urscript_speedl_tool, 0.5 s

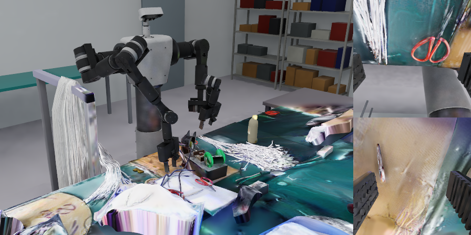R -31 843 1568, 9 99 -6, -52 -1 -86, 61. L 176 757 1942, -20 96 20, -70 1 -72, 80. Camera 894, 0 34 94, 100 0 0

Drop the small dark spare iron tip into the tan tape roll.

speedl(in_tool([0.009, -0.009, 0.013, 0.01, 0.00, -0.02]), a=5) # right
rq_move(35) # right
speedl(in_tool([0.000, 0.000, 0.000, 0.00, 0.00, 0.00]), a=5) # left
rq_move(0) # left
